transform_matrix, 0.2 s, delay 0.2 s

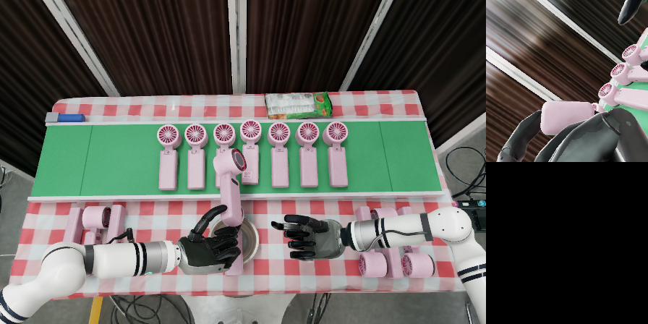R 339 -80 224, 54 76 37, -5 46 -89, 44, tips -30 95 116, -47 129 134, -42 84 79, -49 82 58, -69 84 49. L 351 23 237, 92 -39 3, -21 -57 -80, 45, tips 17 94 119, 37 130 140, 40 86 94, 46 86 65, 62 90 52. Camera 209 -6 889, 37 1 -93, 3 -100 0
right matrix: 0.840 -0.049 0.540 0.339 -0.460 0.463 0.758 -0.080 -0.287 -0.885 0.366 0.224; gripper: 0.044; thumb: -0.030 0.095 0.116; index: -0.047 0.129 0.134; middle: -0.042 0.084 0.079; ring: -0.049 0.082 0.058; little: -0.069 0.084 0.049
left matrix: -0.327 -0.207 0.922 0.351 -0.728 -0.566 -0.386 0.023 0.602 -0.798 0.035 0.237; gripper: 0.045; thumb: 0.017 0.094 0.119; index: 0.037 0.130 0.140; middle: 0.040 0.086 0.094; ring: 0.046 0.086 0.065; little: 0.062 0.090 0.052

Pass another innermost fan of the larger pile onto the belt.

right matrix: 0.838 -0.050 0.544 0.339 -0.466 0.454 0.759 -0.082 -0.285 -0.889 0.357 0.220; gripper: 0.051; thumb: -0.030 0.096 0.115
left matrix: -0.434 0.017 0.901 0.398 -0.901 -0.012 -0.434 0.093 0.004 -1.000 0.020 0.200; gripper: 0.026; index: 0.037 0.129 0.140
